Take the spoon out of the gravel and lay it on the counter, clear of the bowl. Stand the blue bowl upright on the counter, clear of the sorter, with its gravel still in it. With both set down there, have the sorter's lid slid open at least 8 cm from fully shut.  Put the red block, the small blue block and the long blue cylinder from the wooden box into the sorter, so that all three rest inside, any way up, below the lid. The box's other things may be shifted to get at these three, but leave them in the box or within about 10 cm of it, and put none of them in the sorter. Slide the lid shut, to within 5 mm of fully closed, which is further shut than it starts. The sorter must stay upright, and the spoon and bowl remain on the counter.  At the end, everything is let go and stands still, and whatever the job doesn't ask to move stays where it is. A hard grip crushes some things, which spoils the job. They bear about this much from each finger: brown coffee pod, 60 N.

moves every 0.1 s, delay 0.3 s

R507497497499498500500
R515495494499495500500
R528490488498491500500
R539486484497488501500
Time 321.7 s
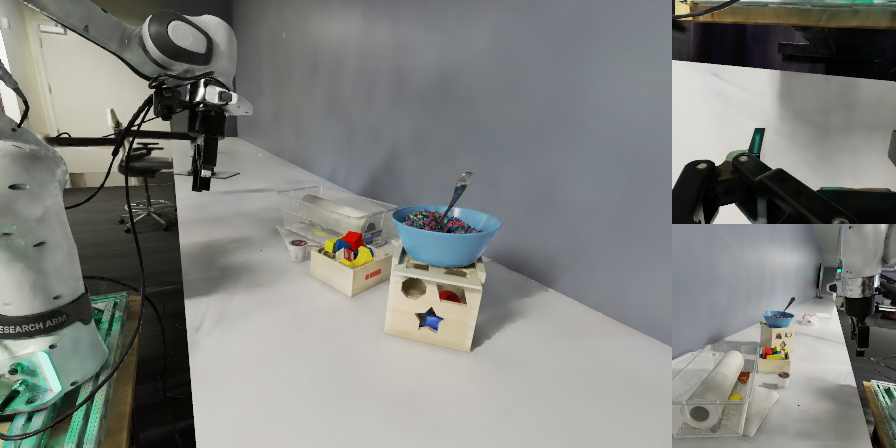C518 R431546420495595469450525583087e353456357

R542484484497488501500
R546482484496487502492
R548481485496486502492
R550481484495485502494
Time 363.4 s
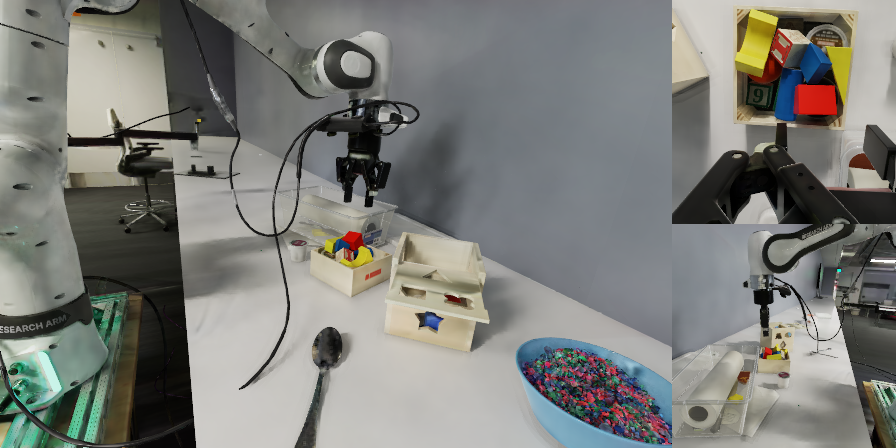C518 R515552438496599489428505569059e416456388

R502503497
R502503497
R502504497
R501504496
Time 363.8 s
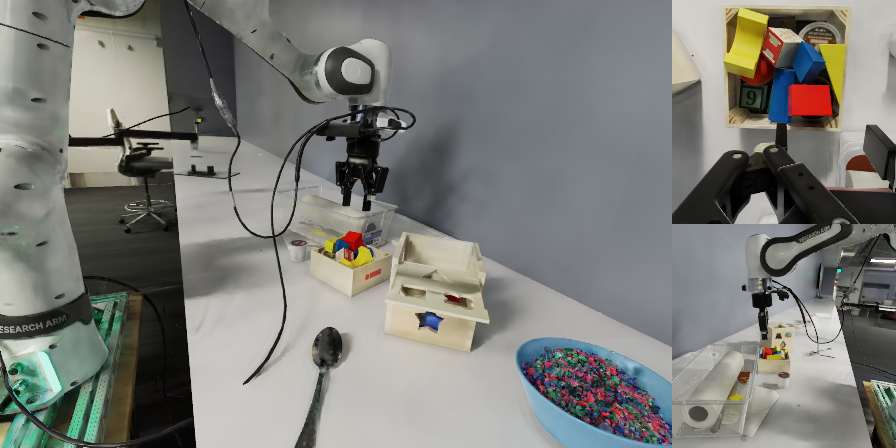C518 R514555439495599488429505571059e418457389

R501501496
R500499496
R500497496
R500496495
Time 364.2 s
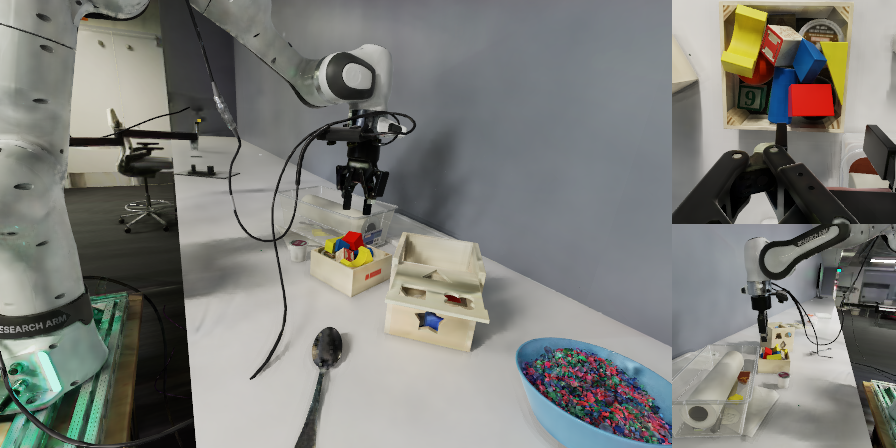C518 R515557439494599488430505571059e418457390

R500496495
R500496495
R499496496
R498496497
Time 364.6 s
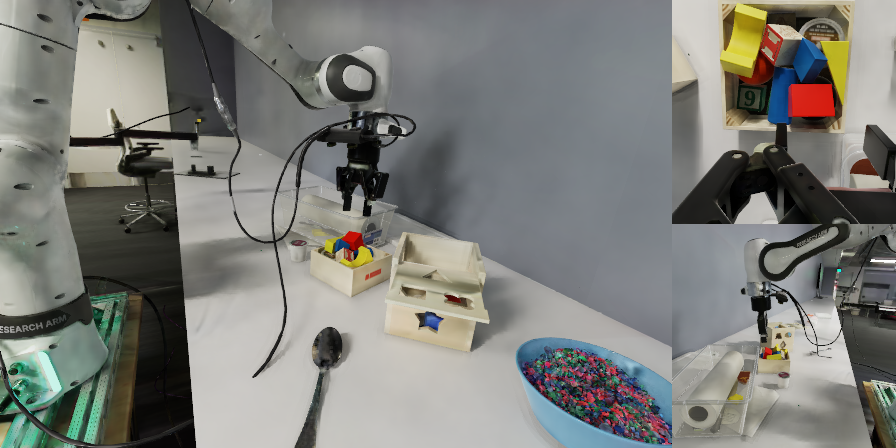C518 R515558439494599487430505571059e419457390

R498496498
R497496499
R497496499
R497497499
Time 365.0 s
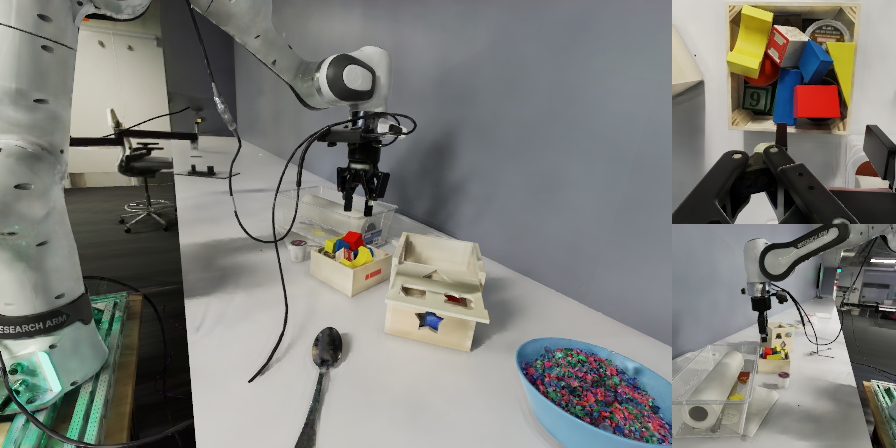C518 R515558439495599486429507571059e419457390

R497499499
R497500498
R498501499
hold
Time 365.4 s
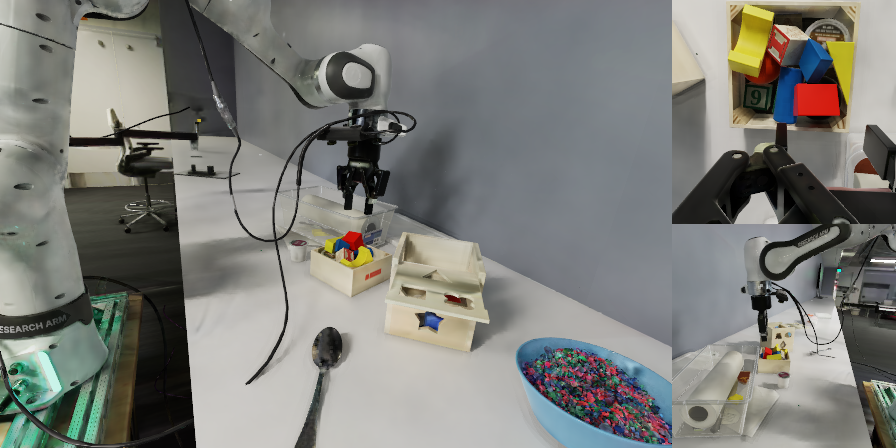C518 R515556439496599486429507570059e418457390

hold
hold
hold
R499510498499500500500
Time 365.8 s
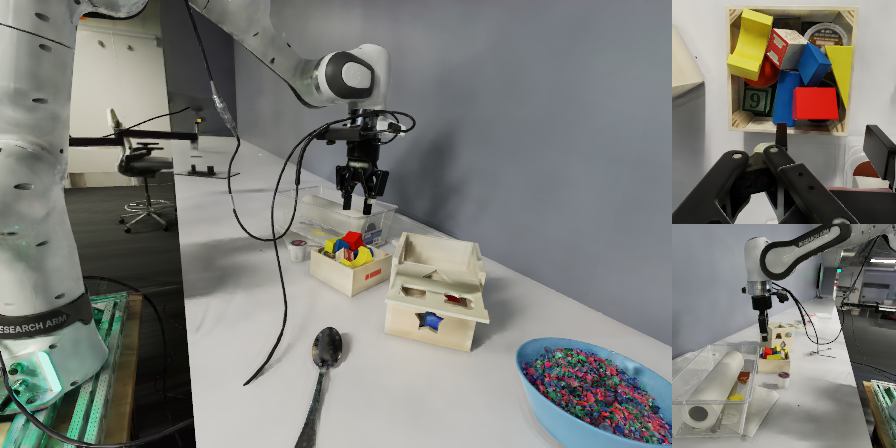C518 R515557438495599486429507570059e418457390

R498519497
R498520497498500499500
R500522498
R502522500
R504521501500499498500
R505520501
R506517502
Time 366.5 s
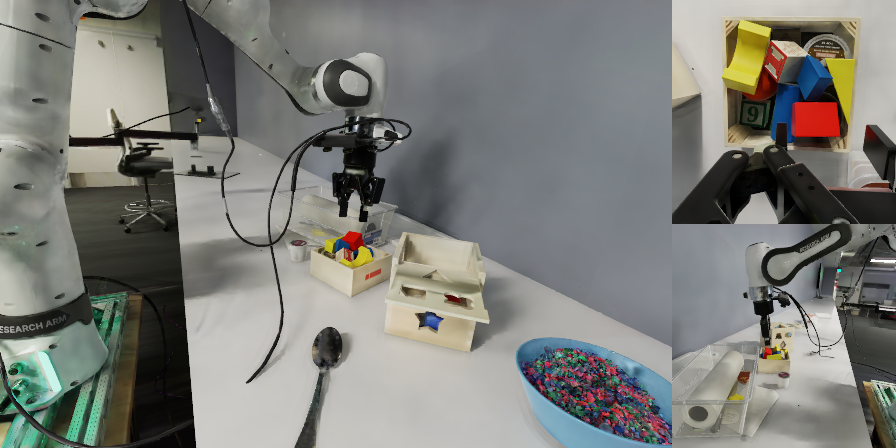C518 R512561436494598483429508570059e418457390

R506515502
R507515502
R507515502
R507515502
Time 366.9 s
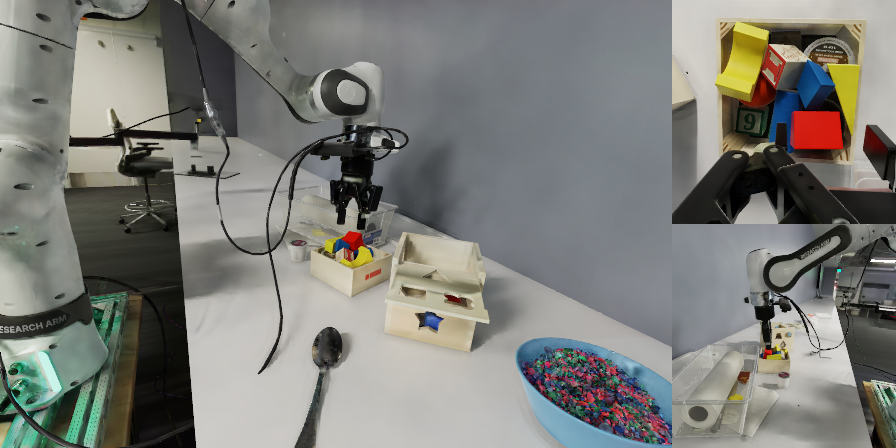C518 R512565436495598483429508570059e418457390

R508513502
R508510502
R508508502
R509506502
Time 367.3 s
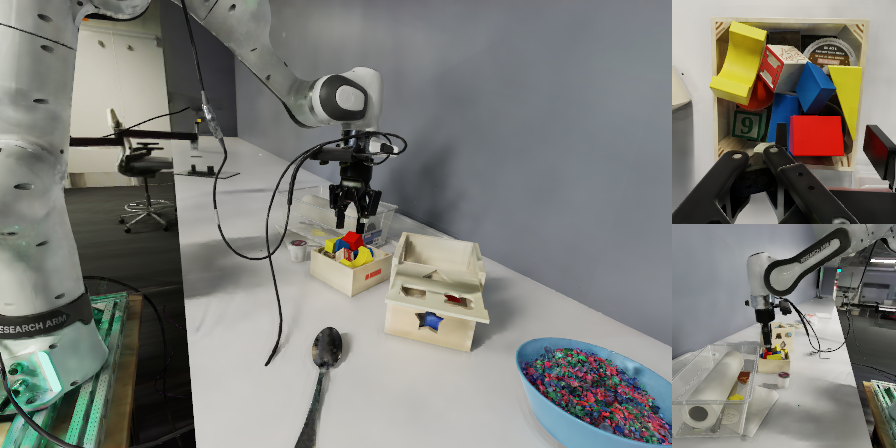C518 R511568435495598483429508570059e419457390

R509506502
R509506502
R507505502
R506504501
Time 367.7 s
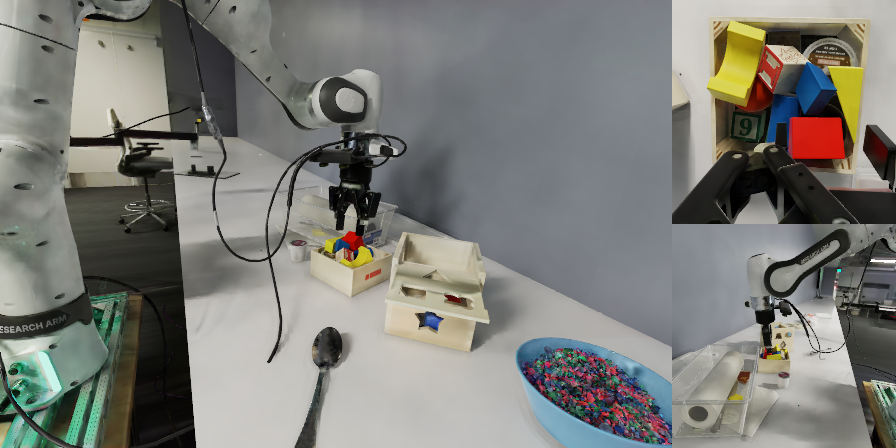C518 R511568435495598483429508570059e419457390

R504502500
R503500500
R502498500
R501498501
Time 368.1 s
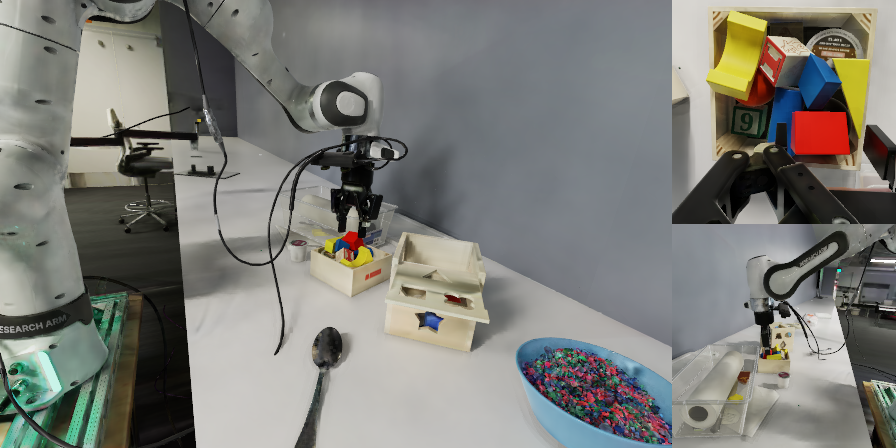C518 R513570436496599483429509570059e420458391

R501498501
R501498501
hold
hold
hold
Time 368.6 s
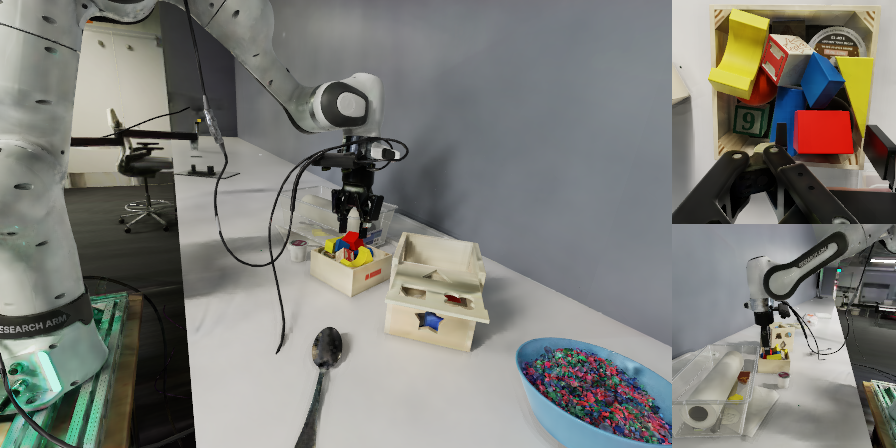C518 R513570436496599484429509570059e420458391

hold
hold
R499500500499500501460
R499500500499500501460
R499500500499500501460
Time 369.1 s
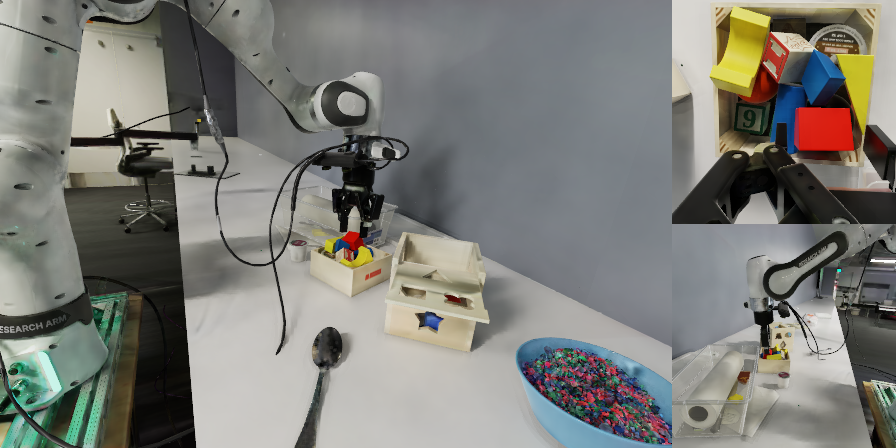C518 R513570436497599484429509570059e420458391

R499500500499500500460
R499500500500500500462
R499500500500500500462
R499500500500500500462
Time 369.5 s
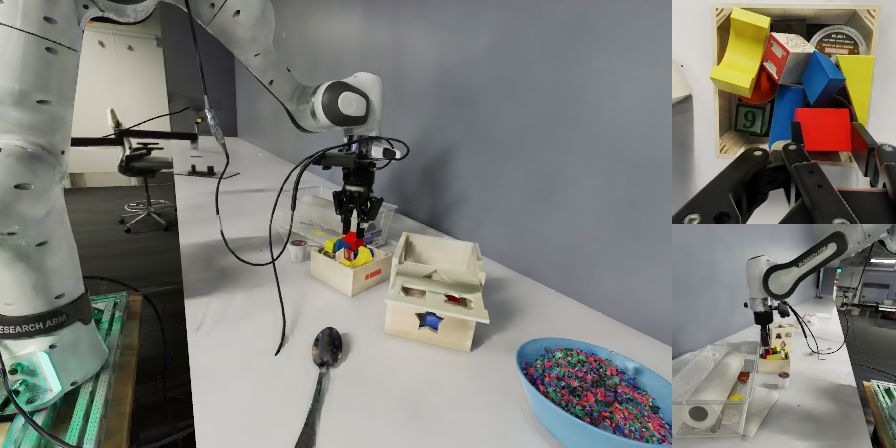C518 R513570436496599483429509570039e420458391

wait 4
R500487501
R502475501
R506454496502493500490
R508437491504487500490
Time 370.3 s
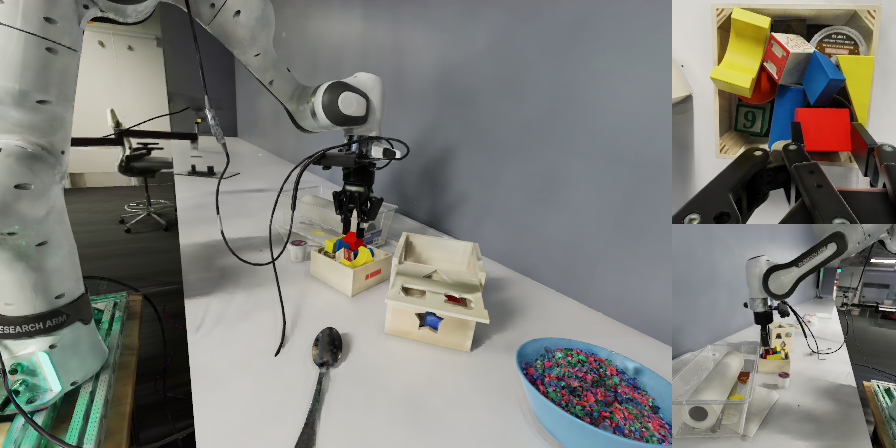C518 R513570436496598483429509570039e420458391

R512434481507480500490
R514437473508476500490
R516452466509474500490
R517466465510473501490
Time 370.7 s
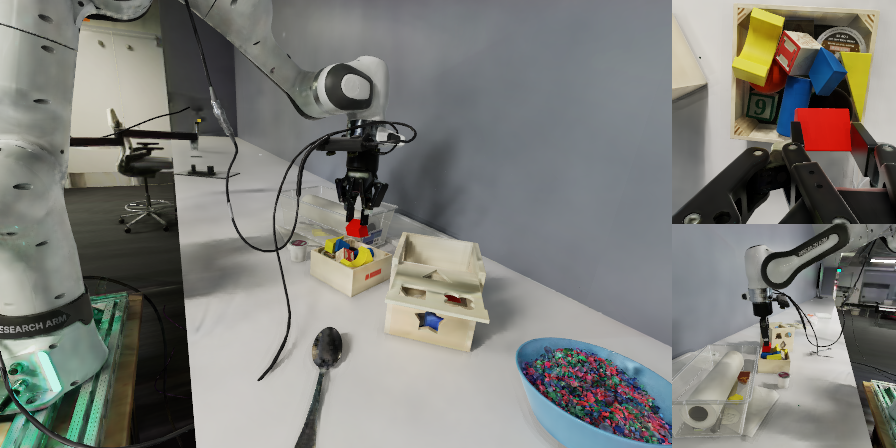C518 R516559435497599483425509565039e418457389

R519479464511473502490
R521487464511473502490
R524491464511473501490
R527493465512473500490
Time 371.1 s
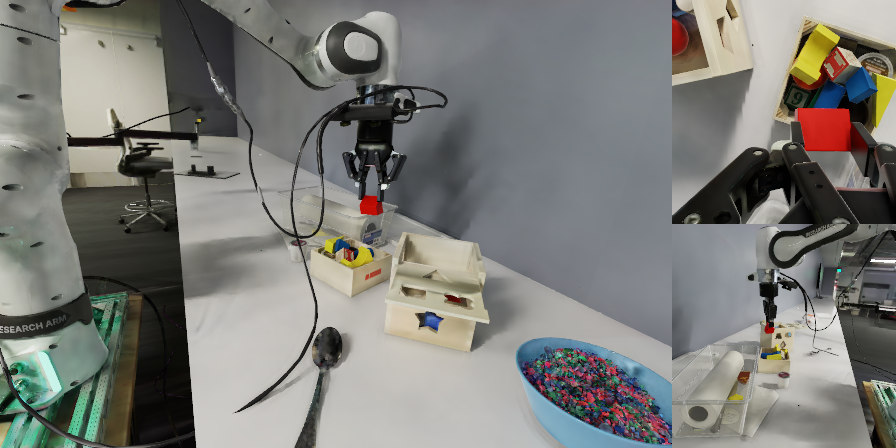C518 R522545425501599489411506546039e414454384

R521494477510480499490
R524495477510480498490
R527496477510478498490
R523497484509482498490
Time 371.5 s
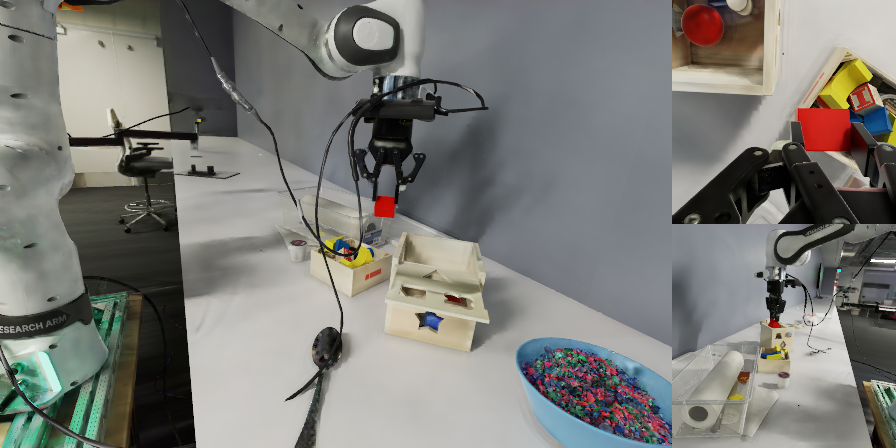C518 R528542413500600497403500523039e415454380

R527498478509481498490
R530498474509479499490
R525498481508483499490
R528498476509482499490
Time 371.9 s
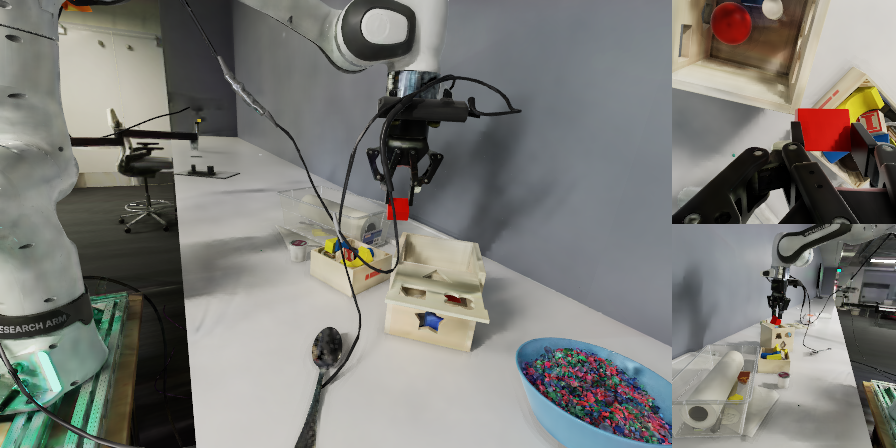C518 R532541405500600503400499505039e417454378

R529498474509479499490
R523497481508483499490
R525506478508482500490
R526515478509481500490
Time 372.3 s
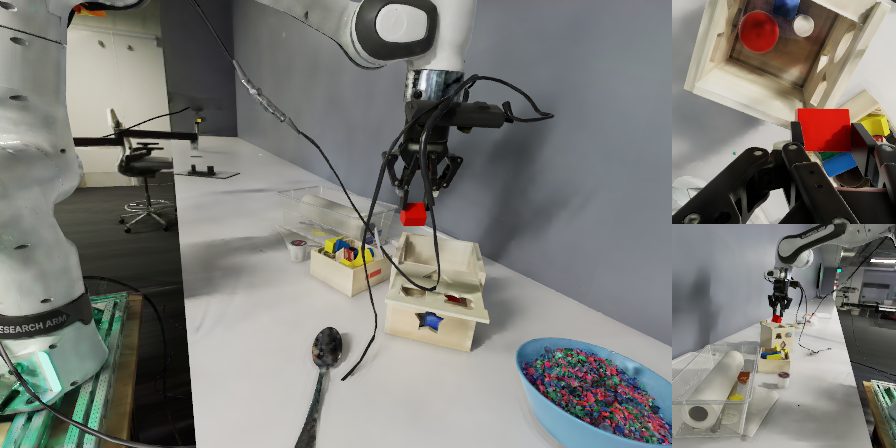C518 R538541397499600508401500487039e421456377

R523515484508483499490
R520526490507488499490
R515534498505492499490
R512534504505494498490
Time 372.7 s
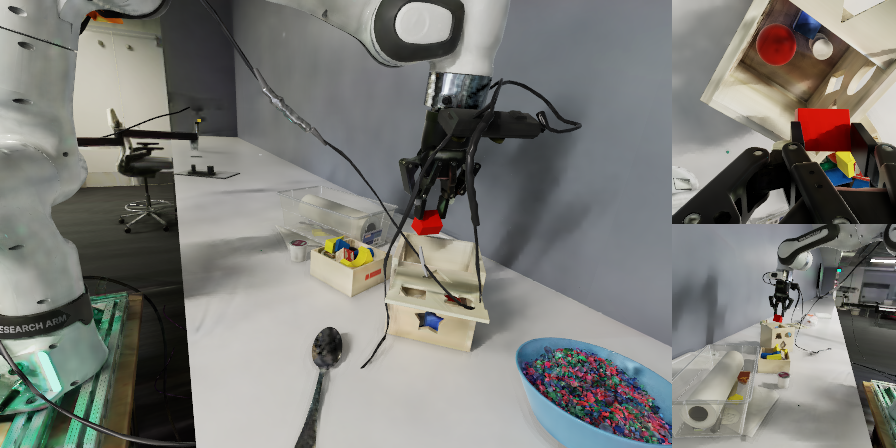C518 R543543390496599513404500471039e426459376

R511539507504496497490
R508540508504497497490
R505538507504498497490
R504533506504499497490
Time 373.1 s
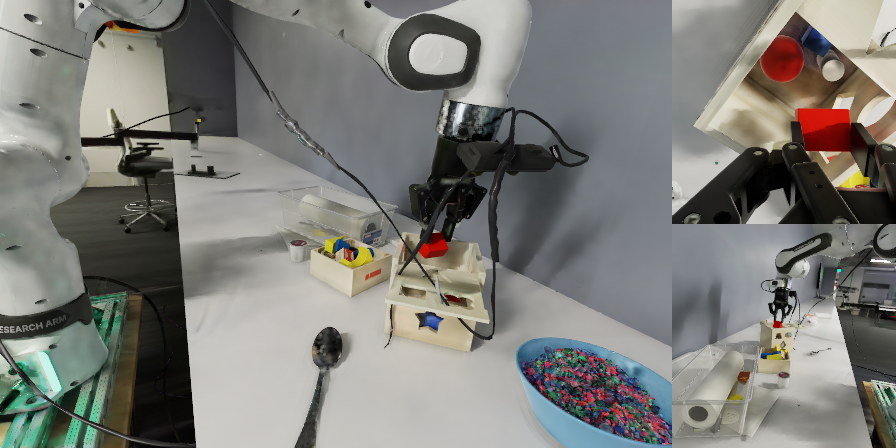C518 R546553387493599515407499463039e432462376

R503527505504499496490
R503521505504500496490
R503516504504500496490
R502512504504500496490
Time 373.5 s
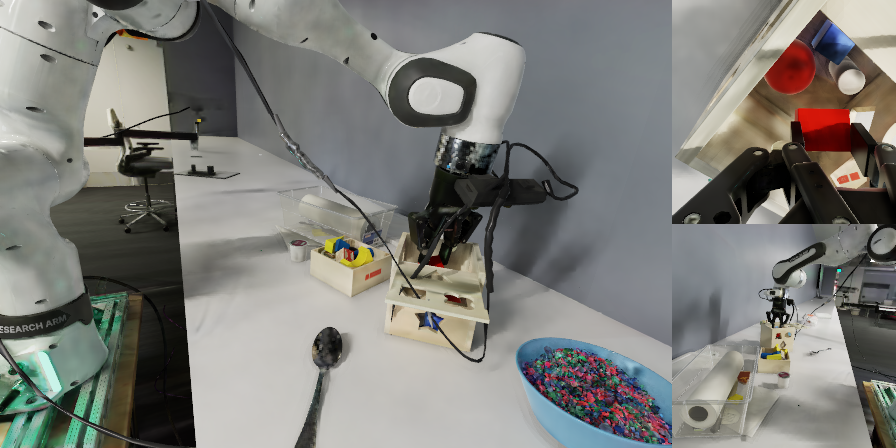C518 R547564389492599515408499462039e436465376

R503510503504499497490
R503510503504499497490
R503510503504499497490
R503510503503500496490
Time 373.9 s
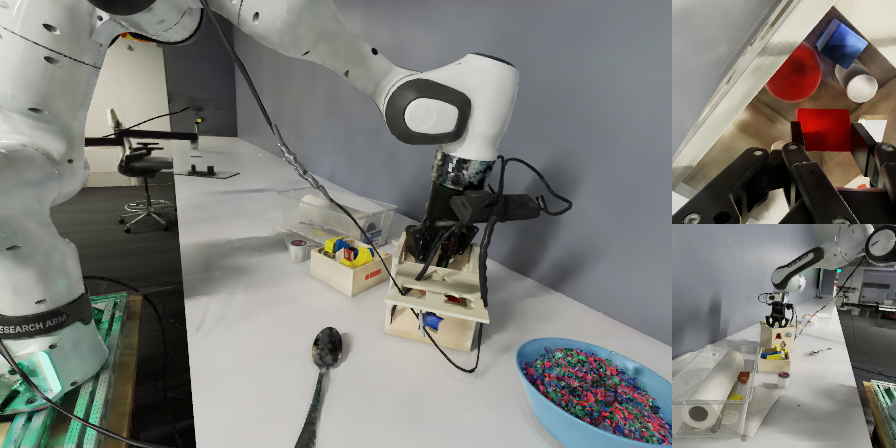C518 R547570390493599515408499462039e437466377

R503509502503500496490
R503506502503500496490
R503503501503500497490
R503501501503500497514
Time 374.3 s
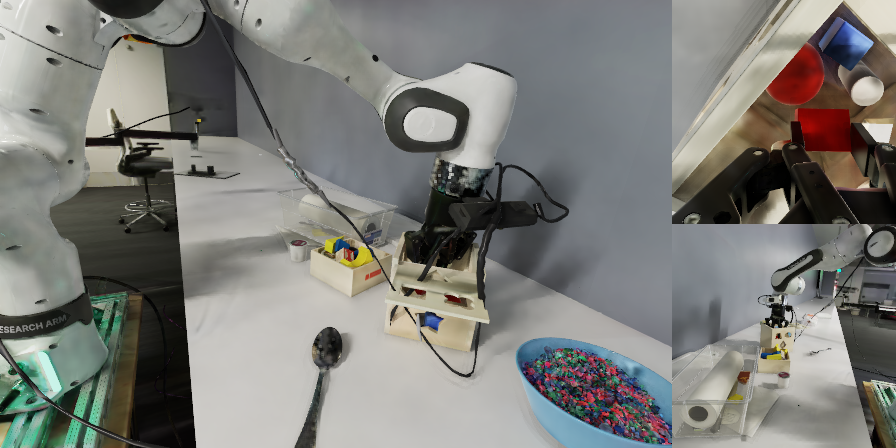C518 R547572391493599515408499462039e438467377

R503500501503500497509
R503500501503500497509
R503500501503500497500
R502500500503500497500
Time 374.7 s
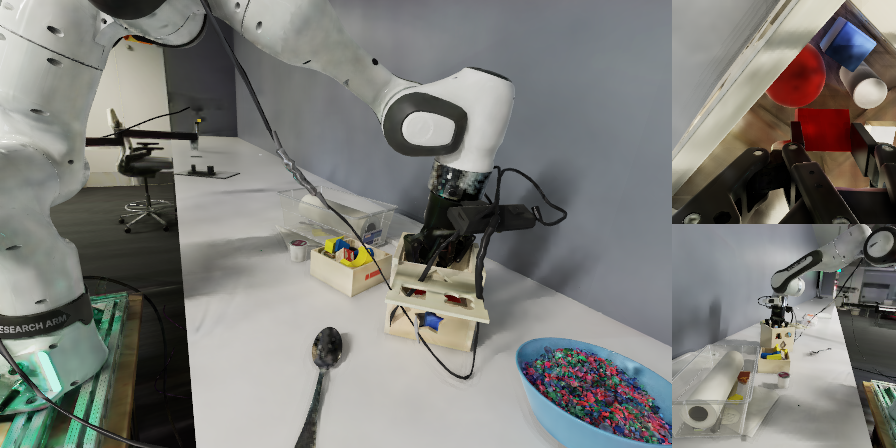C518 R546573391493599515408499462042e438467377

R501500499502500498500
hold
R498498499
R498498501
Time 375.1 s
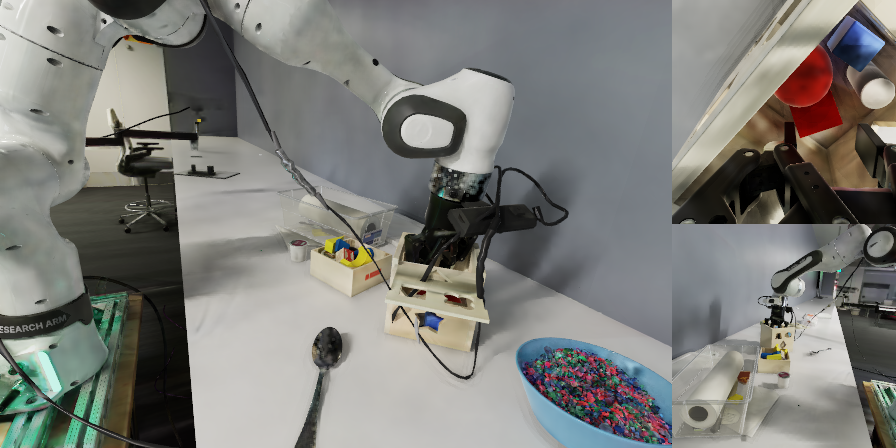C518 R548574391495598517408502462048e438467377

R498497501
R498497501
R498498501
R498499501
